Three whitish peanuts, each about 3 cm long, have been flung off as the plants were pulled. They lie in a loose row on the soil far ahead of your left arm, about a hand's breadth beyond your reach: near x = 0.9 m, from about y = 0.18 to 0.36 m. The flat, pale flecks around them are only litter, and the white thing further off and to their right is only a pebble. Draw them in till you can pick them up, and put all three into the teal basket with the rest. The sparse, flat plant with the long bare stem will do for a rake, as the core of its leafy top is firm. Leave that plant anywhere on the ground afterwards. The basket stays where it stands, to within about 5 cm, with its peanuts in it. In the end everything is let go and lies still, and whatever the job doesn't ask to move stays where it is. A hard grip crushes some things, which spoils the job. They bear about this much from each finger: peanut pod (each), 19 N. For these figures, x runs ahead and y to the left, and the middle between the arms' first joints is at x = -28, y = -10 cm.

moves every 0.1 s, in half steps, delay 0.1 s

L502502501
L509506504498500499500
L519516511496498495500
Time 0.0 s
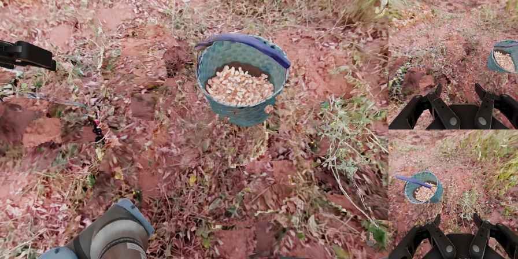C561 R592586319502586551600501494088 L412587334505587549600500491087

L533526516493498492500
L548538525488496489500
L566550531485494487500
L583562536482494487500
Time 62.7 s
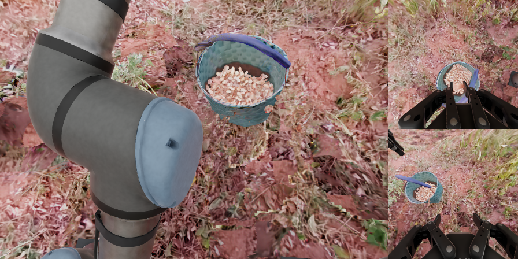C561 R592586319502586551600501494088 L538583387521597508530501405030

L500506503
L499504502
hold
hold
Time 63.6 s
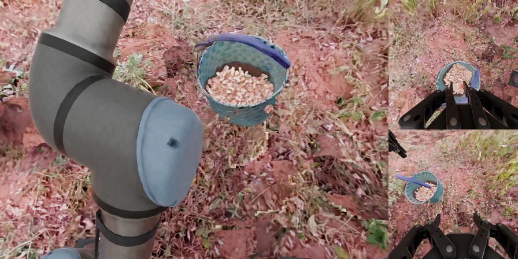C561 R592586319502586551600501494088 L538588388521598506530499405030

L477766528476514512500
L479728519480512510500
L468758504477512511500
L457772484477512511500
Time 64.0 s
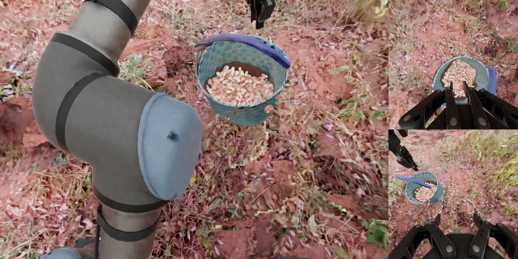C561 R592586319502586551600501494088 L536616391516599496525492404030

L464718481481510509500
L458724466481510509500
L456704458481510509500
L461670459485508507500
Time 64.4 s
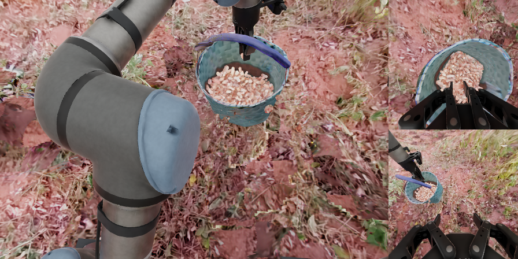C561 R592586319502586551600501494088 L531644389512598487522485404030

L471622469489506505500
L481574479493504502500
L490538490
L495518496
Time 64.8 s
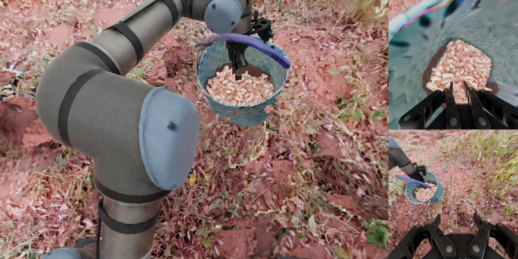C561 R592586319502586551600501494088 L528658385510598483520481404030

L498508499
hold
hold
hold
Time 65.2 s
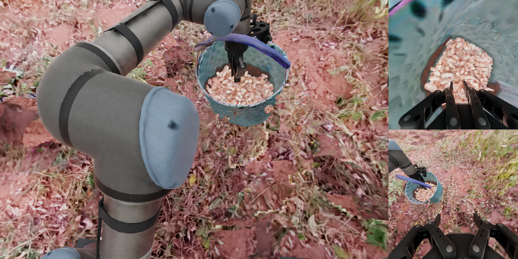C561 R592586319502586551600501494088 L528659385510598482519481404030

hold
hold
L500498500500500500510
L500498500500500500510
L500498500500500500510
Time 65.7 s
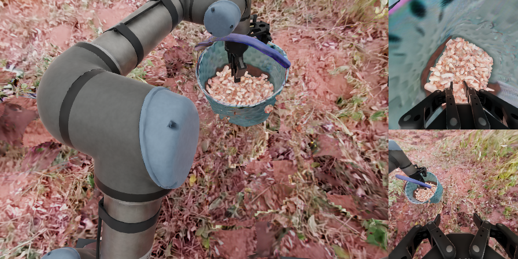C561 R592586319502586551600501494088 L528659385510598482519481404030

L500498500500500500510
hold
hold
hold
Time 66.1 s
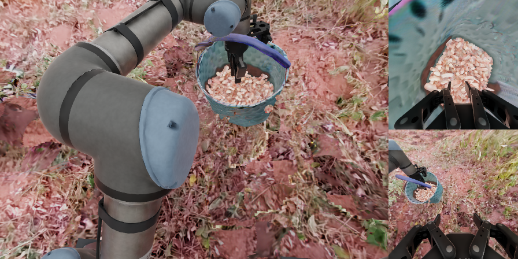C561 R592586319502586551600501494088 L528659385510598482519481404040

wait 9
L511468513507500500500
L534382538524496498500
L565268560546492494500
L561280552544494495500
L575202550556490491500
L556268531542492494500
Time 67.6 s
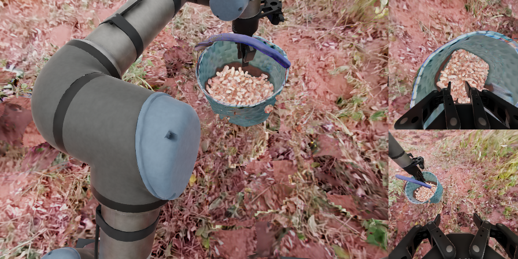C561 R592586319502586551600501494088 L534637392512599498521496402040

L557232520547490490500
L543298509536492492500
L536316502531492491500
L524374498522496494500
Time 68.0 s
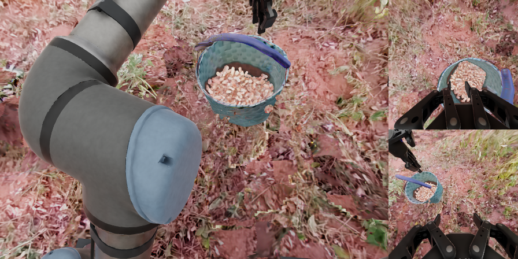C561 R592586319502586551600501494088 L540608395515598516525512404040

L515418496514498495500
L508452496507498498500
L505474496
L502486497
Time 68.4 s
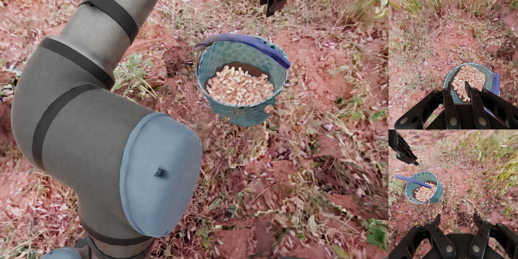C561 R592586319502586551600501494088 L542599394516596522527517405040

L502492497
L501496498
hold
hold
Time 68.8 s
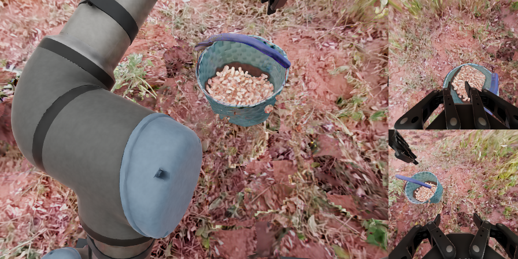C561 R592586319502586551600501494088 L542598394516596522527517405040

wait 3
L495506514501498498500
L479524552504490495500
L454550610504478491500
L418584680506462485500
L374624747508448479500
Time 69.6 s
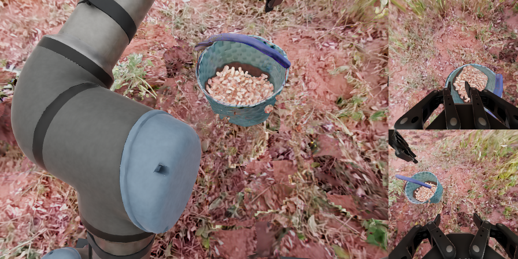C561 R592586319502586551600501494088 L539601402517595525533518407040

L390606712509456481500
L345632749511446478500
L379602686507460483500
L323632728511448478500
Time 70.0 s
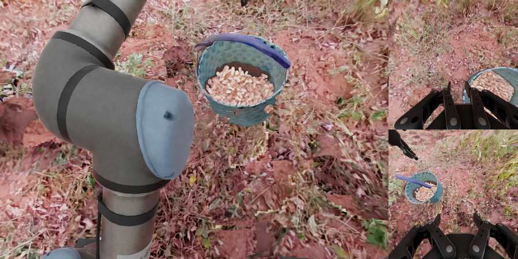C561 R592586319502586551600501494088 L524614430519593532552518417040

L358606674509460484500
L292640717514446478500
L331612666510458483500
L258650702515444476500
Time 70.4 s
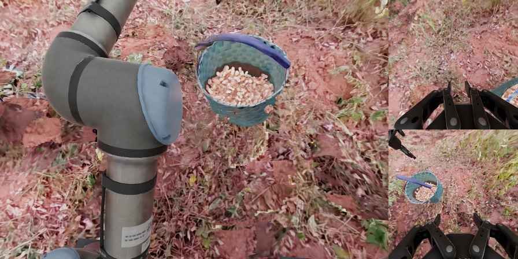C561 R592586319502586551600501494088 L504628453520589540569517430040

L306618653511456481500
L352592610508468486500
L289622633511458481500
L332598600509466484500
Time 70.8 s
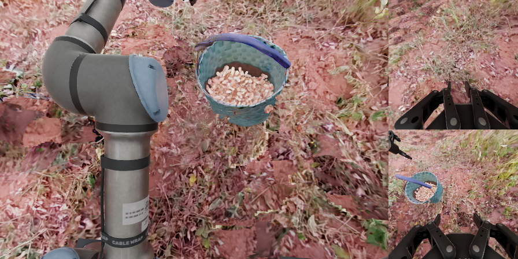C561 R592586319502586551600501494088 L482641471518586548581514443040

L241642630515450479500
L291616600512460484500
L219650609515450479500
L279618579512462484500
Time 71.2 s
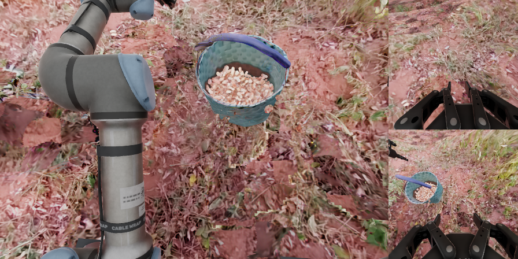C561 R592586319502586551600501494088 L455655485515582556591510460040

L222646579517454480500
L285614553513464485500
L240636547516458482500
L302604531512468487500
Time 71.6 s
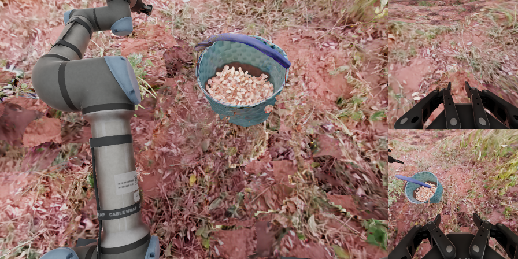C561 R592586319502586551600501494088 L426669494511577563597505477040

L270620523515462483500
L263622512515462483500
L310600505512470487500
L324592497511472488500
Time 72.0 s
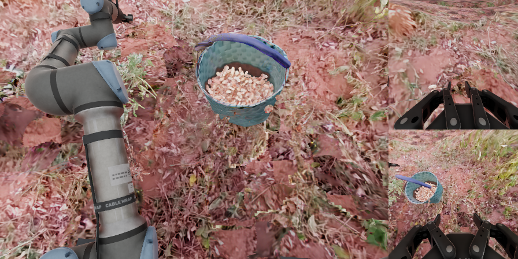C561 R592586319502586551600501494088 L399683497505572569600500492040

L366572494509480491500
L408552494506486495500
L441536496504492495500
L468524496
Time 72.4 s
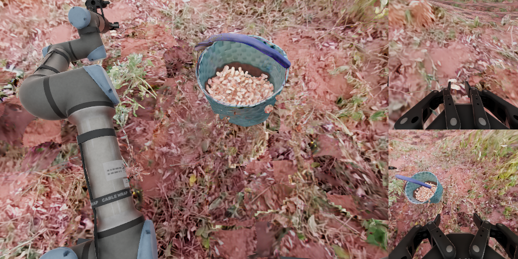C561 R592586319502586551600501494088 L384690496502570572600497500040

L484516498
L491514499
L496512499
L496510499
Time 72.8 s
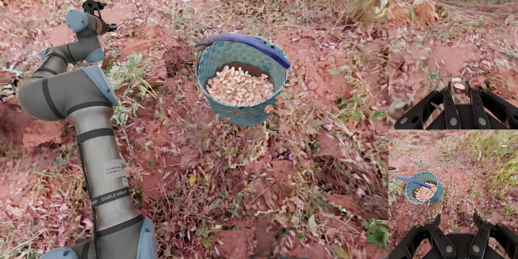C561 R592586319502586551600501494088 L382691496502570572600496501040

L498506499
hold
hold
hold
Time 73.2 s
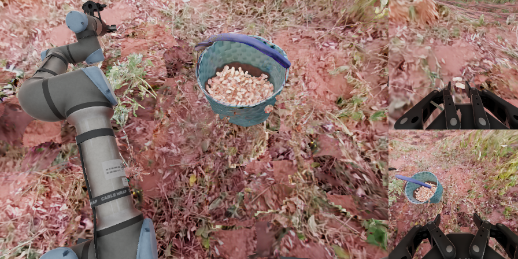C561 R592586319502586551600501494088 L382692496502570572600496501040

hold
L502502511500500507507
L502504524500500510507
L501506536499500514507
L504508535499500514507
L502516534499500512500
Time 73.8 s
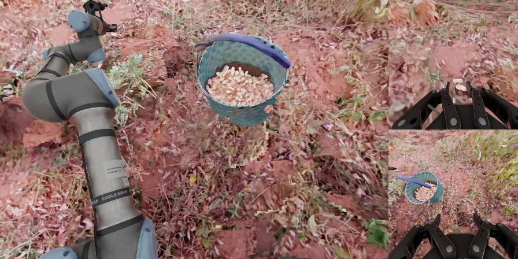C561 R592586319502586551600501494088 L382692499499570572600500501047

L502522531500500507500
L503526527
L502524521
L503520517
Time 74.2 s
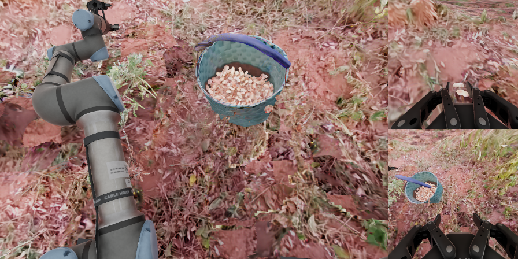C561 R592586319502586551600501494088 L382695503497570572600503501047

L503516512
L503512510
L502510507
L502508504
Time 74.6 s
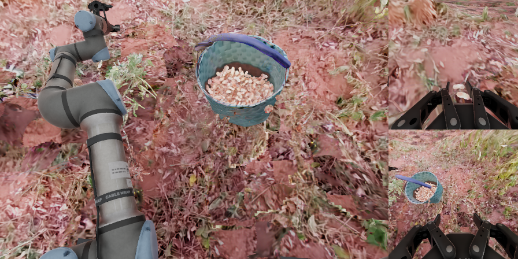C561 R592586319502586551600501494088 L382697504497570572600503501047

L502504504499500502483
L502504501499500502483
L502504501499500502483
L503504500
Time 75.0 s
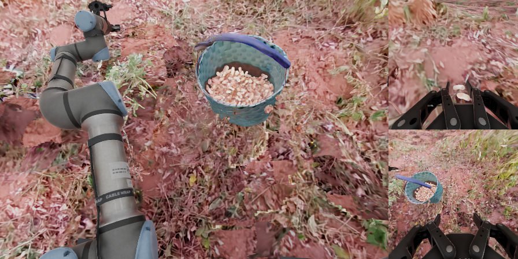C561 R592586319502586551600501494088 L382697504497570572600503501033

L503504500
L503504500
L503504500
L503504500
L501504498
L500504500
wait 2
L500494493
L499482487
L500472483
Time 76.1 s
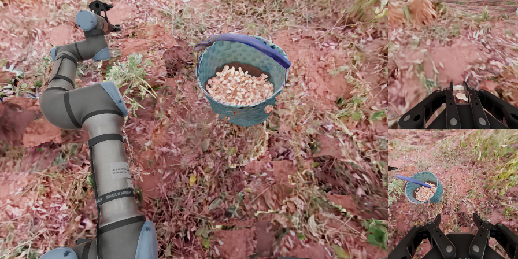C561 R592586319502586551600501494088 L382697504497570572600504501031

L498462479
L498450479
L495438479
L493444485
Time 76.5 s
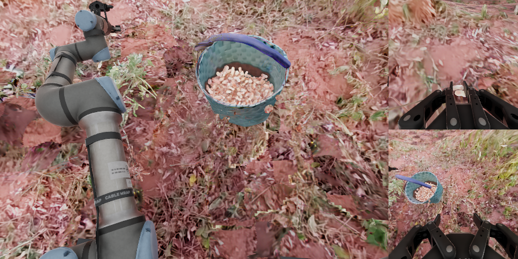C561 R592586319502586551600501494088 L383695501497571571600504501031

L494454491
L494464495
L496472499
L494476501
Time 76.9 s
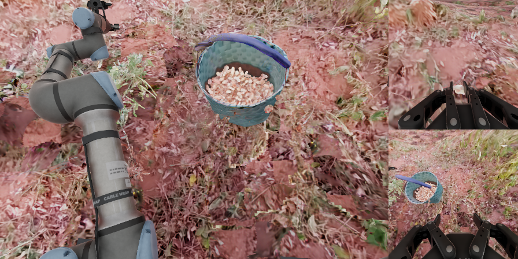C561 R592586319502586551600501494088 L383692500497571571600504501031

L494476501
L493478502
L496484502
L496490502
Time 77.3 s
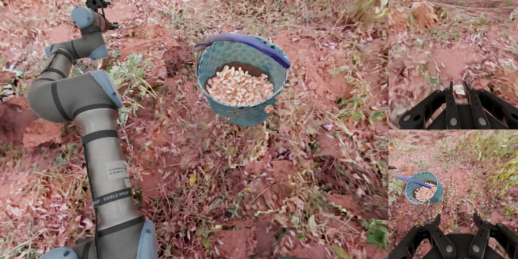C561 R592586319502586551600501494088 L382690500497570571600504501031

hold
hold
hold
L503504500
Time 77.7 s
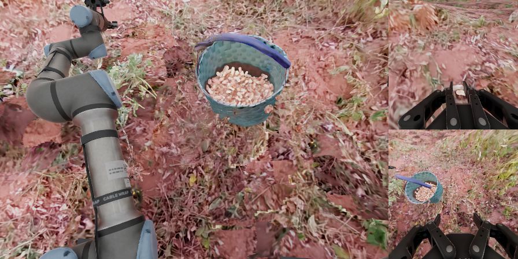C561 R592586319502586551600501494088 L382689500497570572600504501031

L503506500
L503506500
L503506500
L503506500
L501506498
L501506498
L501506498
L501506498
L501504498
hold
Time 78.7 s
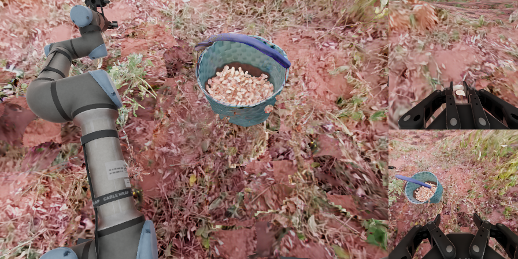C561 R592586319502586551600501494088 L382689500497570571600504501031

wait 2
L499496502
L499496502
L506492502
L524482501497504500500
L554466500492508501500
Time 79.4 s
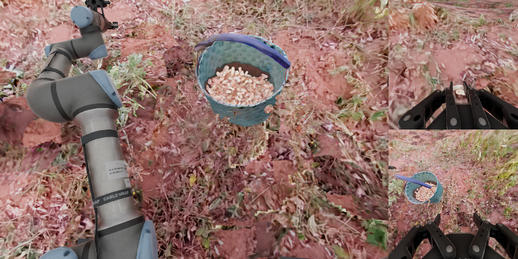C561 R592586319502586551600501494088 L382690500497570571600504501031

L594446497486516502500
L633418491482522504500
L673396480475528507500
L709376465471534509500
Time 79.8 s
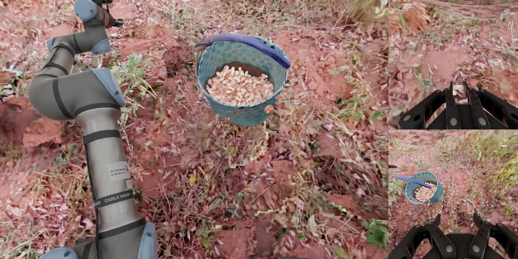C561 R592586319502586551600501494088 L395684499501574567600504494031

L671398466477528508500
L694386449474532508500
L715372427470538510500
L674394434474530508500
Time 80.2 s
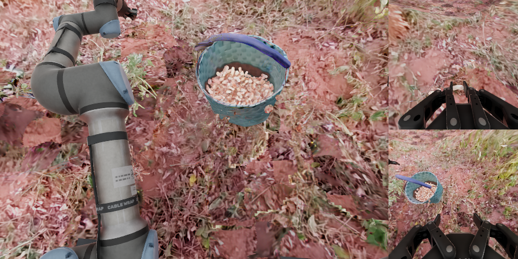C561 R592586319502586551600501494088 L418671495506582558598506480031

L702374407470538510500
L723358378467542511500
L680380396474534508500
L702362363470540510500
